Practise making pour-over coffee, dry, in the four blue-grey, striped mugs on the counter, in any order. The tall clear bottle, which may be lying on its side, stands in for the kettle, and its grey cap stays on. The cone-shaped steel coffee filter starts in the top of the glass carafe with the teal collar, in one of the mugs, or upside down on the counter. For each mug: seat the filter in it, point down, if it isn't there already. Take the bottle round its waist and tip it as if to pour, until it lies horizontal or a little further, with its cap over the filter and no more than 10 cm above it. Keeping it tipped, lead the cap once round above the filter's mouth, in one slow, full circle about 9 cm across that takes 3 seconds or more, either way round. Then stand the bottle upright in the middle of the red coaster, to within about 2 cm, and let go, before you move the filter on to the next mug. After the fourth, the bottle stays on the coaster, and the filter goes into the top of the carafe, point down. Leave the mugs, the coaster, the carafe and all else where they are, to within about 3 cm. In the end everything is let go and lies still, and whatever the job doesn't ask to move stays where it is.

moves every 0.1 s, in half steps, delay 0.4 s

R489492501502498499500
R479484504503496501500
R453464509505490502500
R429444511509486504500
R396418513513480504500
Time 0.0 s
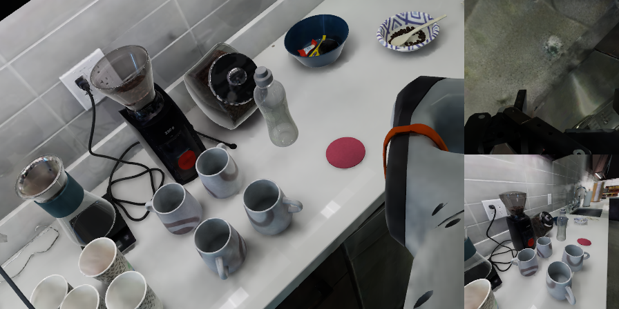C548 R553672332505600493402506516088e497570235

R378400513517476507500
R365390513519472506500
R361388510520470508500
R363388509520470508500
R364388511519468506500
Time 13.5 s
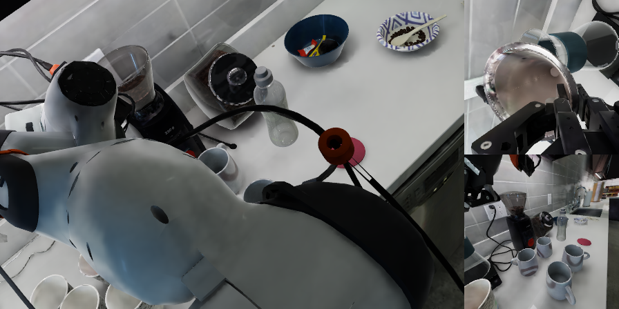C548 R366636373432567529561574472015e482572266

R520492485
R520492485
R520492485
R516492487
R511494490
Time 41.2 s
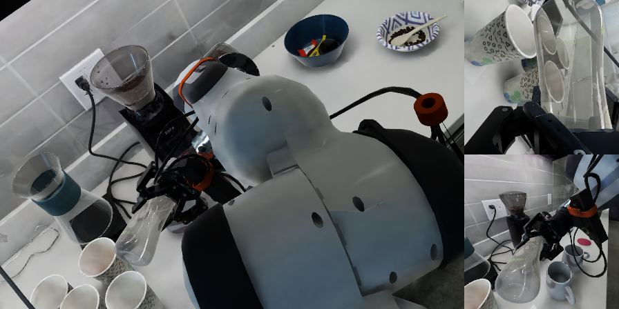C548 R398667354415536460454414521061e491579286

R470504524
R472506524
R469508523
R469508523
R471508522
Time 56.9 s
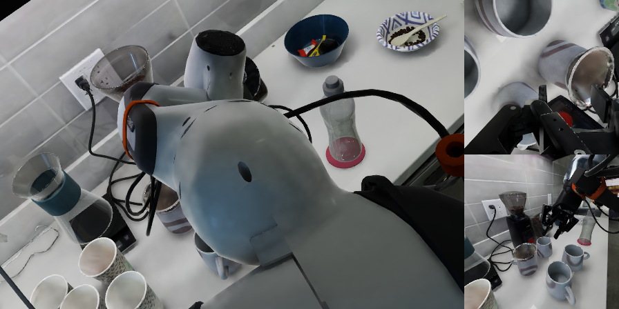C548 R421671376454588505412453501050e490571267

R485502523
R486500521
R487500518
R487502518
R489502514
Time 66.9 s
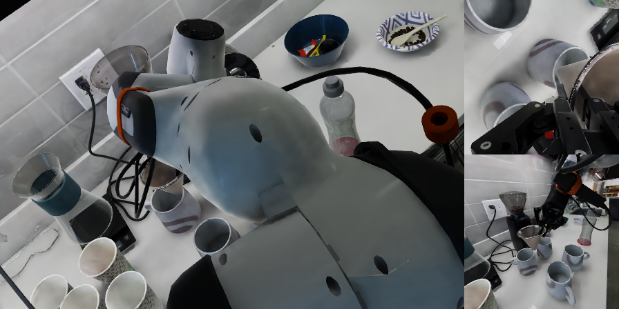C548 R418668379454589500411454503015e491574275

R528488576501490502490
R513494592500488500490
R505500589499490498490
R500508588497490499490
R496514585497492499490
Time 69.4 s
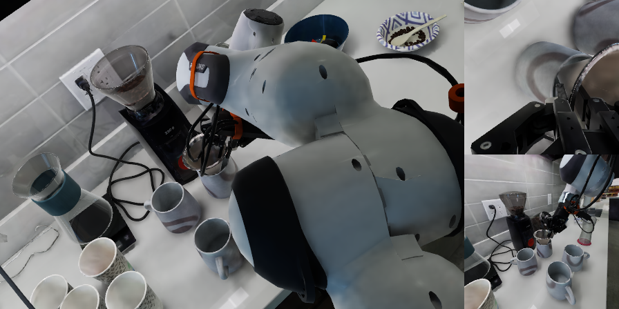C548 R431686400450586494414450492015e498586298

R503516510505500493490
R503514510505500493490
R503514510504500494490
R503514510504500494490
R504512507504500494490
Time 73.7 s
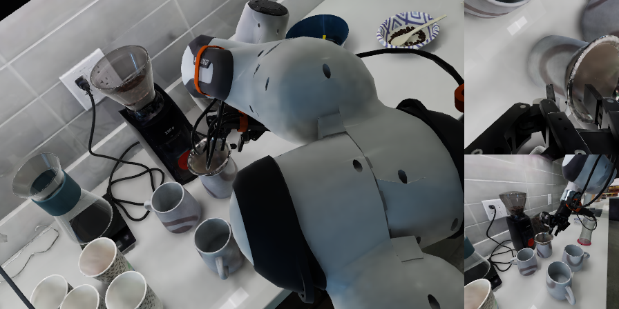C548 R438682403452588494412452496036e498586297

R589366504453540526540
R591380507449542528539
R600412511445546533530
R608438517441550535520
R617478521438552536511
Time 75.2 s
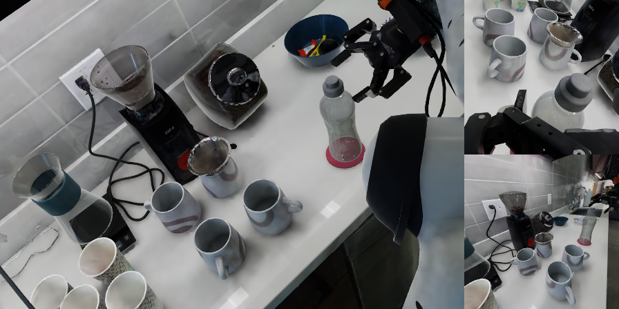C548 R502660404412546489476477594088e527598302

R532548522484520513500
R515520524493514508500
R506500524498510505500
R501492524500506504500
R500490522502504504500
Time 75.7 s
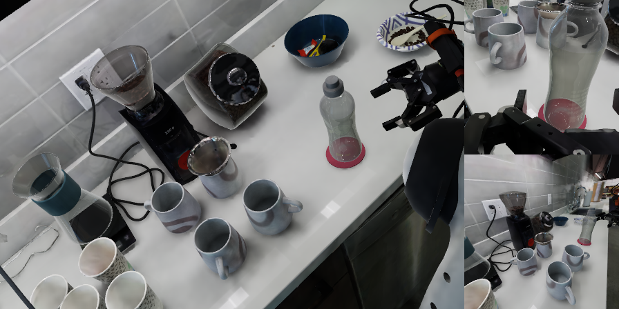C548 R515682403406533496496498600088e536609306

R499490521
R498492519
R498496514
R498500510
R498502505
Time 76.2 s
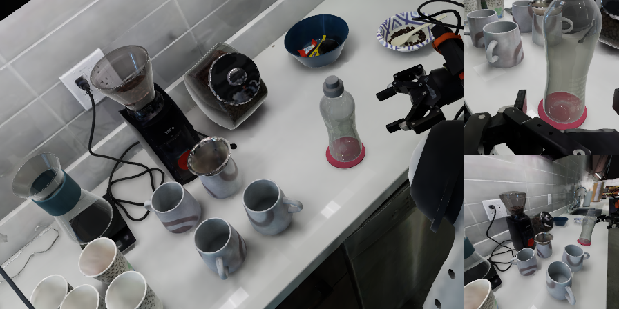C548 R516684404405532499499501600088e538611306

hold
hold
R501498497
R502498495
R500498496
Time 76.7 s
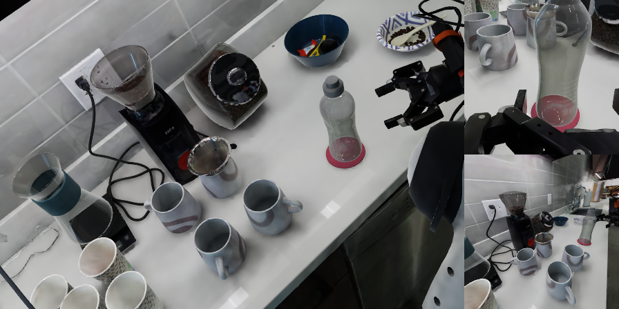C548 R516683406405531501501500600088e537612307

R500498496
hold
hold
hold
R493502499
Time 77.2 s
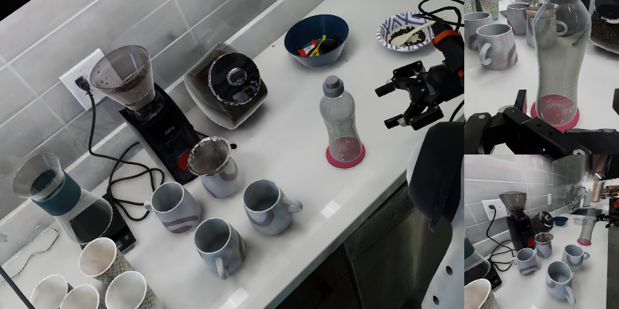C548 R516683406405531500500500600088e537613307

R487504500
R470508499
R454514499
R435522500
R423528499
R438522498
R441518494
R449512492504504495500
R451510492504504495500
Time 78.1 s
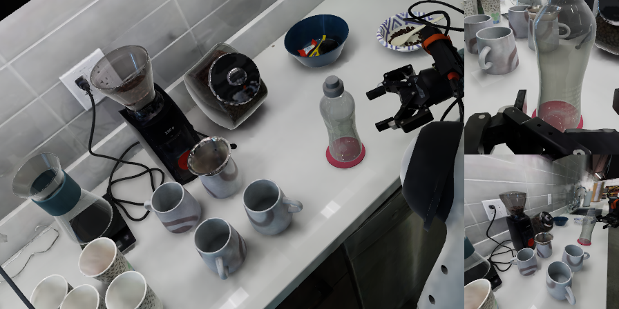C548 R510685407404529498499501600088e536613308

R461508491504502495500
R466508491504502495500
R470508493507502496500
R471508492507504496500
R471508492505504497500
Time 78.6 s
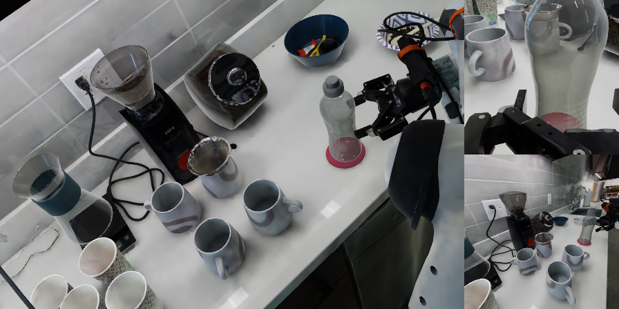C548 R500688407404529498499503600088e532611310

R473508491504502495500
R474506493504502495500
R474506493506502495500
R477504494507502496500
R483504493507502496500
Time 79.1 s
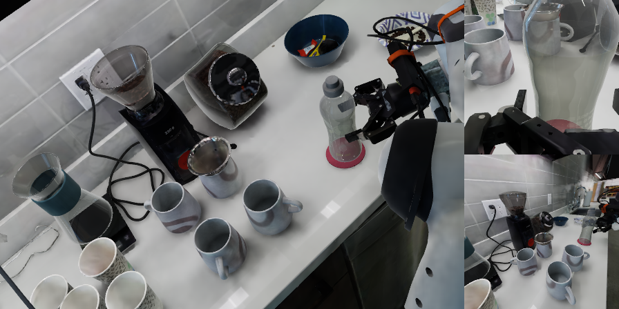C548 R495690407404529498499503600088e531610310

R487502493505504497500
R492502493504504495500
R492502493504504495500
R494500492504502495500
R493498490
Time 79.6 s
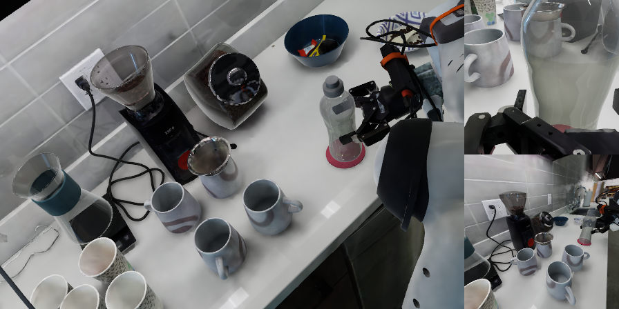C548 R493691407404529498498503600088e530610310

R494500492
R496502493
R500502496
hold
hold
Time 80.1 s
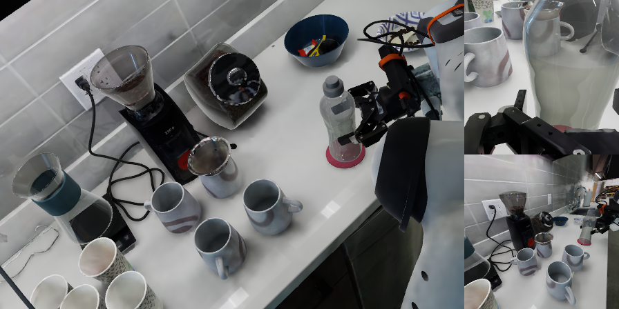C548 R492690407405531499499501600088e529608309

R504500503
hold
hold
hold
hold
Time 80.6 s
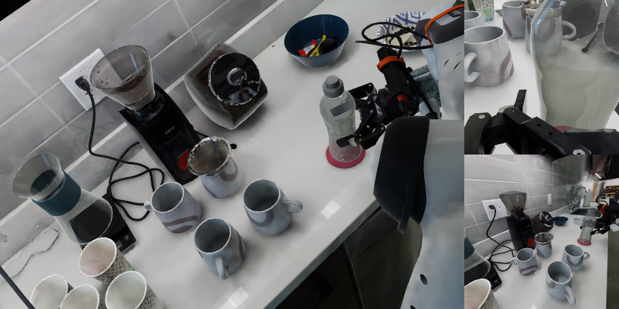C548 R491691406405531499500501600088e529607308

R501502502500500500460
R501502502500500500460
R501502502500500500460
R501502502500500500460
R501502502500500500460
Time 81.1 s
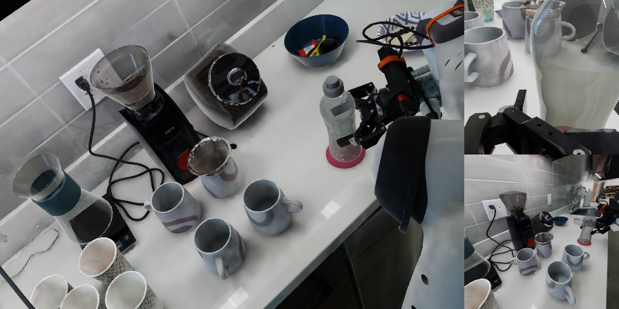C548 R491690406405531500500501600086e529607308

R501502502500500500460
R501502502500500500460
R501502502500500500460
hold
hold
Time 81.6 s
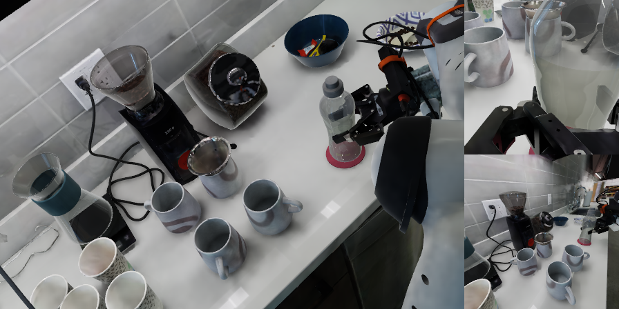C548 R492690406405531500500501600061e529606308

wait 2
R499494503
R498484501
R495466498496498497490
R488448495491498496490
R472436481474496489490
R458426466460494483490
R438434449440490470490
R423446438424488461490
R413456432416490451490
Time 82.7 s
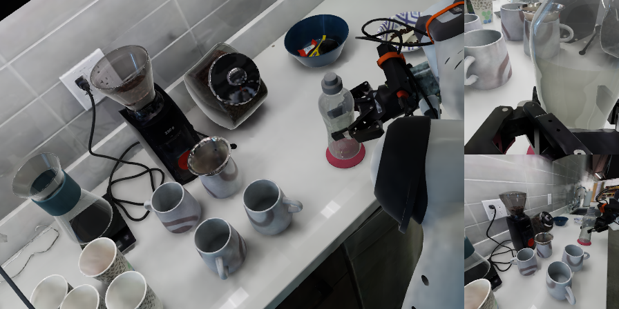C548 R491688407405531500500502600061e528606308

R413464432414492445490
R417468430415496440490
R424470431417498435490
R429470431421502430490
R430468435424504427490
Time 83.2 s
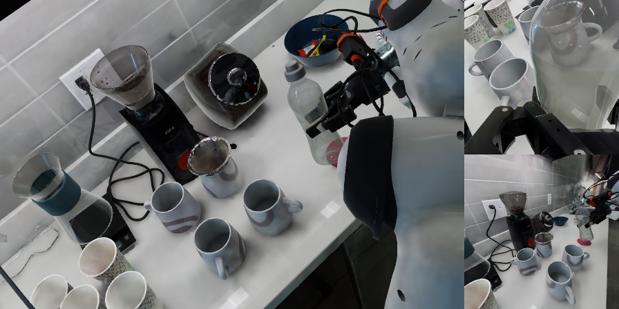C548 R478679400412543480499540591061e520600307

R431466436429506422490
R430466439433508418490
R439470446444508421490
R445474454451506426490
R463482467464506442490
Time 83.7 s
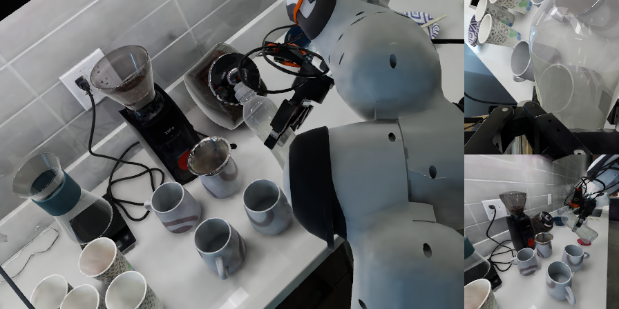C548 R460675388433557453522577560061e507598309

R478488480473504456490
R497492490483502471490
R510494497489502483490
R513494500495500489490
R513492498496500493490
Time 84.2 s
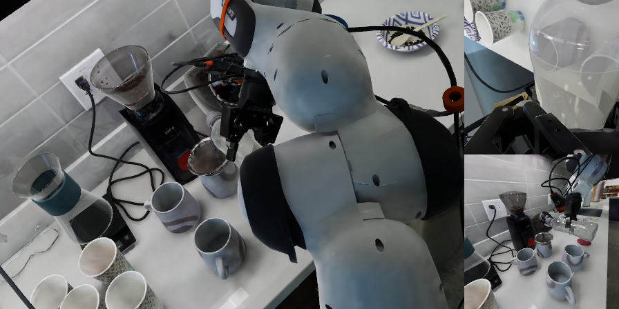C548 R447670378457563435557575534061e495599311

R510490497496498493490
R506490495496498493490
R505492497
R502496499
hold
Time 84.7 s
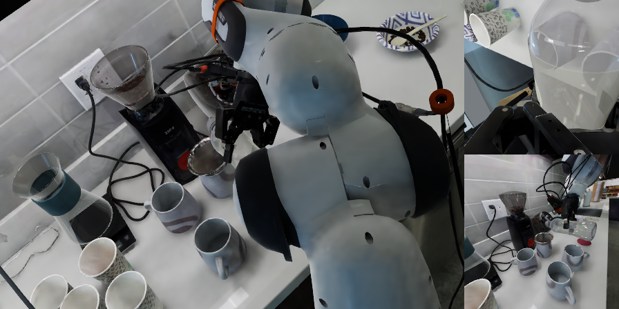C548 R446670378460562433563572529061e493602312

hold
hold
hold
hold
hold
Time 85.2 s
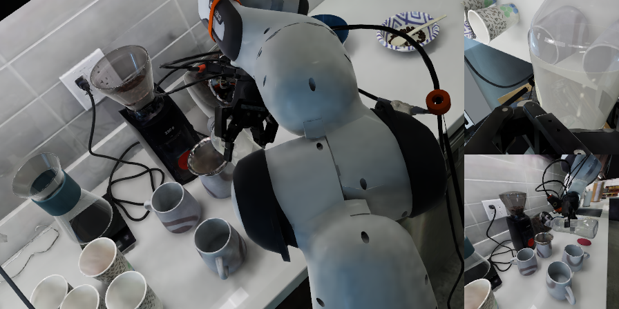C548 R447669378463563432565570529061e493602313

hold
R496498505
R490500512
R478500523
R467500528
R456502529
R448502526
R443500520e465542520
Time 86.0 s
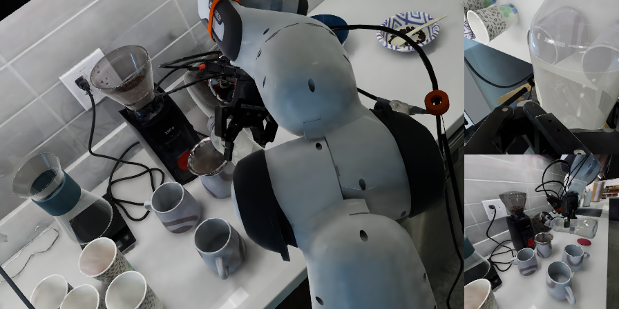C548 R447669379463563432565570529061e492603314

R440498515e465534516
R441496508
R442496501
R447494489
R452494482500504504490
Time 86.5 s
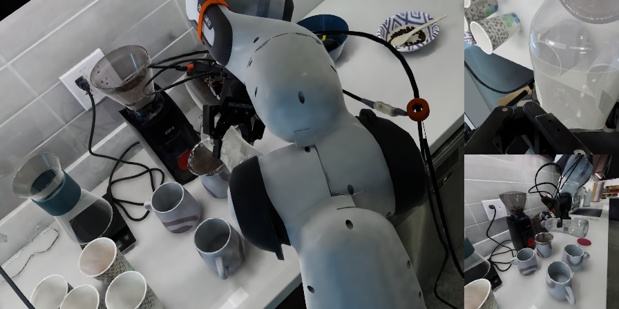C548 R440670382464563431566569530061e489609317

R458496475500506504490
R461496468500508504490e475446461
R469494457500508504490e476432449
R476492449503506505490
R487492444504506507490
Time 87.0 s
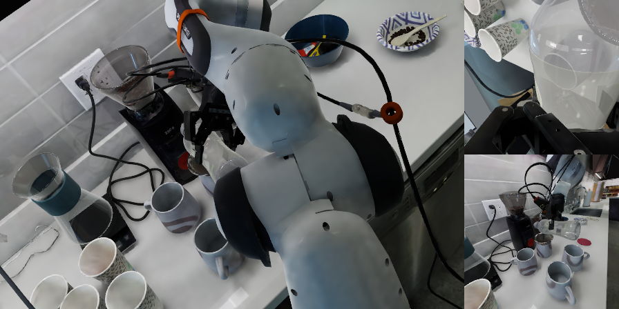C548 R431670380466563431566569531061e483611317

R496492439502506508490
R507492438503506510490
R515494436503506510490
R523496439503506510490
R528498441502504508490e506430434
